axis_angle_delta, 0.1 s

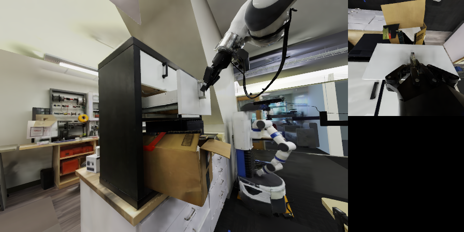R 549 29 512, 62 -2 -78, 0 100 -2, 14. Camera 380 524 370, 57 -82 5, -82 -57 -5

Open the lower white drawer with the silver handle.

position: -2.1 0.0 0.3; rotation: 0.77 -0.64 0.03 1.6; gripper: 0.0
